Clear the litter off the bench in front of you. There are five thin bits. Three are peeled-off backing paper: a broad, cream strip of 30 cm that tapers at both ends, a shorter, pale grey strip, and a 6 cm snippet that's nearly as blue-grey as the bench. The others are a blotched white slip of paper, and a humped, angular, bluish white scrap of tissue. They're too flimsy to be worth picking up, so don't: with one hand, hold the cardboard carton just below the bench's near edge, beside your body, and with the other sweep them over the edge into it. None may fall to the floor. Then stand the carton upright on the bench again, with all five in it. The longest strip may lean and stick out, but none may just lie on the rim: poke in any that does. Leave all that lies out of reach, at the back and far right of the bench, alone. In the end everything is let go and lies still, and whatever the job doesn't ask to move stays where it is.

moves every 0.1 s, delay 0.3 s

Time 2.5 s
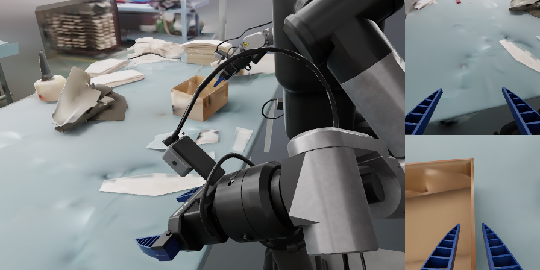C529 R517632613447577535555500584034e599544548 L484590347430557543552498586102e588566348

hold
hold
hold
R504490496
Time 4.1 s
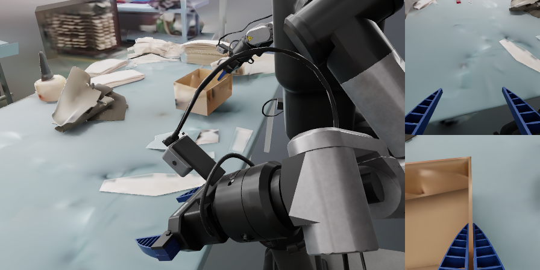C529 R520622610447577536555500583005e605538548 L484590347430557543552498586102e588566348

hold
R506500495 L498503512499500499500
R513499489 L497506523498500498500
R528500477500499500496 L495512544497502496491e508494501
R538500469 L493516557496502494491e505495498
R548501463 L494518567496503493489
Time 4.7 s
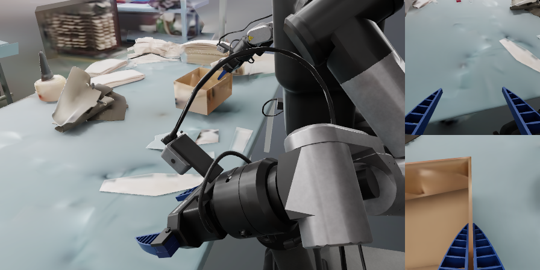C529 R522621608447577536555500583005e609537546 L484591351431559542551499586102e588566348

R551499460501500499496 L492516568496503494493
R553498458 L491515570496503495489
R554498457500499499496 L491515571497503495492e465520503
R554498457 L491514572497504495490e455521503
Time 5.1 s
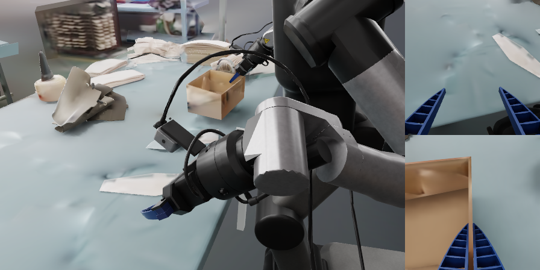C529 R539620594446576536554499584005e623532534 L480598375438568538552499586088e585569350

R555500457500500498496 L493516571495504494493
R555501456 L491514571496503495489
R555501456500500499496 L491514573497504495492e434514514
R556501454 L492515571497504494490e405491482
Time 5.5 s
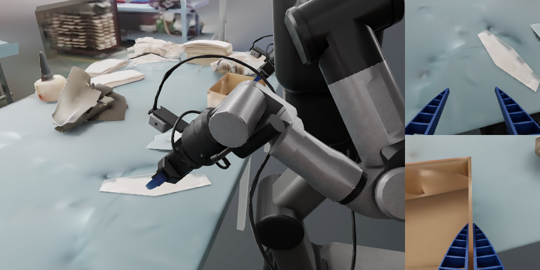C529 R559619577445576536552497585005e634519521 L476606401445577534553500585075e567577353

R558503452499499496496 L493516567494505495493
R557502452499499497496 L497517564494508497490
R556501455 L502517565496510498492
R550513457 L514518566501511498490
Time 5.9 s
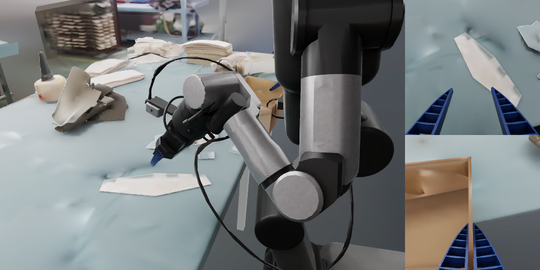C529 R579617560444575537551496586005e636502516 L473613430454583532554497584062e540580359

R543524459499500498496 L520518564503514499493
R522538471 L530519559505517500491e492501521
R507549481 L535518557507519501493e494499514
R494552488 L542519550508522503492
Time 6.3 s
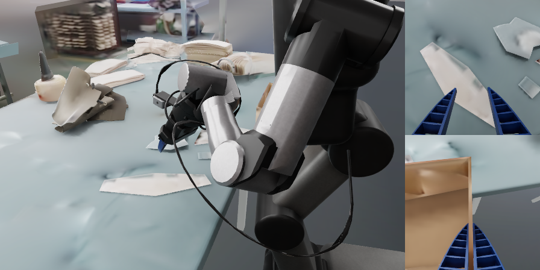C529 R598621543445575536550495586005e636501513 L478621457462584539567496574050e522578369

R492552490 L547518547510524503495
R491551491 L550519543511524503493
R491552491 L550518541511524503495
R491552490 L552518541511524503492
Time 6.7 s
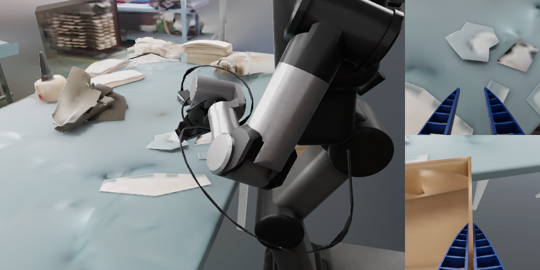C529 R600641538446576536551495586005e638519509 L494627479474576560587492548040e522579374

R491552490 L550517542511524504495e499502520
R487546490 L550518542511523504493e495499528
R483541491 L550517542511523504495
R478523494 L537520530507517503495
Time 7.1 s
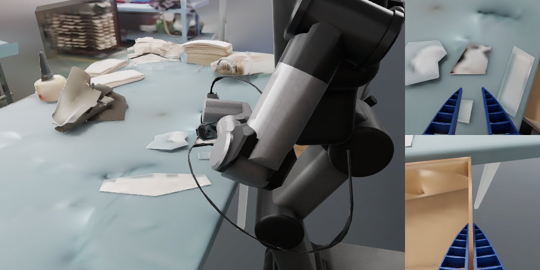C529 R597662536446576536551495586005e635538506 L515634497495563578599492513031e522579379

R475508495 L522522519504511502500
R477500497 L510520508502505502500
R480499497 L502515502
R490500498 L501513500
